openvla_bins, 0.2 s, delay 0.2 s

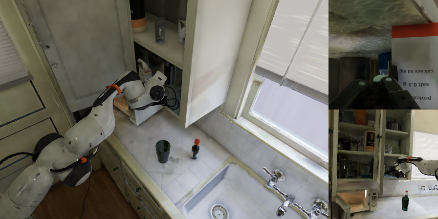R -97 -158 1192, -20 -25 95, -98 14 -17, 43. Camera 1098, 0 -74 -68

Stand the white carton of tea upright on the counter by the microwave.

127 128 128 128 128 128 8
